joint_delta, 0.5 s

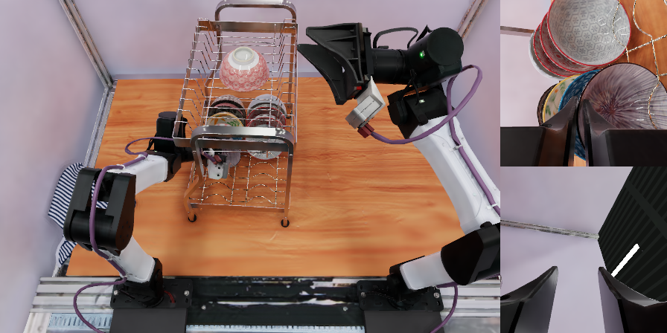R joints 18 82 87 24 -74 -81, 296 -48 542, -6 99 13, -32 -15 94, 41. L joints -10 92 45 12 50 96, 389 128 133, 38 -84 -38, -51 15 -85, 7. Camera -189 30 962, 51 3 -86, 1 -100 -3

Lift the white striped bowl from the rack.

R500500500500500500501 L492492396733486543493
